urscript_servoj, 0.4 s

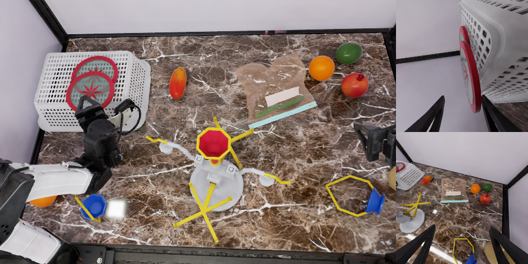R joints 21 51 62 -46 -1 -1, 269 -310 293, 77 27 -58, 33 -94 0, 94. L joints -27 96 29 53 -58 81, 385 363 137, 84 51 -15, -16 -2 -99, 63. Camera -6 -5 850, 41 8 -91, 4 -100 -7
servoj([0.3736, 0.8924, 1.0862, -0.8086, -0.0158, -0.0227]) # right
rq_move(2) # right
servoj([-0.4743, 1.6816, 0.5052, 0.9254, -1.0041, 1.4220]) # left
rq_move(87) # left

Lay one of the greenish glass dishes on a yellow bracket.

rq_move(0) # right
servoj([-0.4738, 1.6816, 0.5053, 0.9254, -1.0011, 1.4233]) # left
rq_move(197) # left
